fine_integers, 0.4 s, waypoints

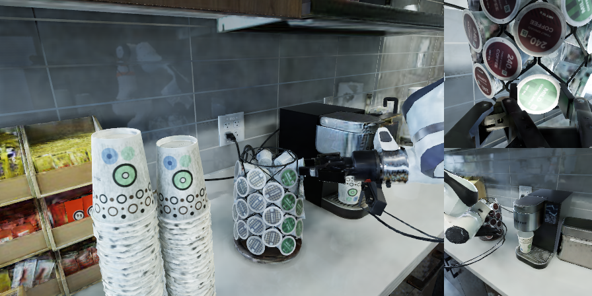R 560 -11 246, 78 62 -12, -62 78 0, 47. Camera 147 495 514, 80 -51 -32, -54 -84 -4
56031,-1118,24583,-5701,16185,4988,4742

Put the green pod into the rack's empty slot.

55764,-991,24338,-5750,16171,5045,6635
